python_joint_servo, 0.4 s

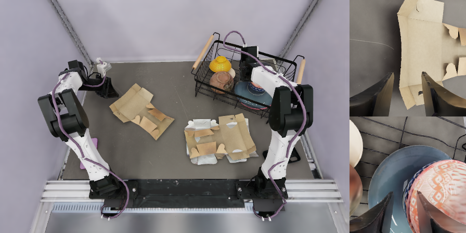R joints 5 117 90 -20 24 4, 517 -325 111, 63 -36 -69, -24 -93 26, 34. L joints 20 119 93 -46 48 42, 445 350 102, 43 -62 -65, -60 -74 31, 41. Camera -109 19 850, 48 3 -87, 0 -100 -4
right.servo_j([0.087, 2.040, 1.569, -0.357, 0.426, 0.061])
right.gripper.move(0.034)
left.servo_j([0.341, 2.075, 1.619, -0.794, 0.832, 0.738])
left.gripper.move(0.041)

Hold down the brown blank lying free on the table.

right.servo_j([0.090, 2.032, 1.598, -0.406, 0.428, 0.068])
left.servo_j([0.320, 2.177, 1.596, -0.740, 0.875, 0.705])
left.gripper.move(0.035)
